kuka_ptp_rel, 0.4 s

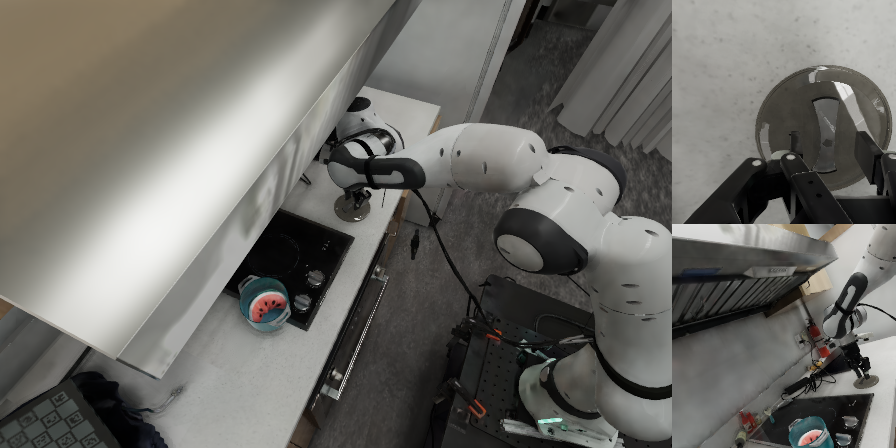R joints -12 37 -12 -88 9 122 -86, 648 -259 224, -2 1 -100, -87 49 3, 44. Camera 410 357 1065, 24 -51 -83, -90 -43 0

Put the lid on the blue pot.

PTP_REL {A1 -0.17, A2 -0.13, A3 0.11, A4 -0.29, A5 0.19, A6 0.25, A7 -0.28}
GRIP(44.5)
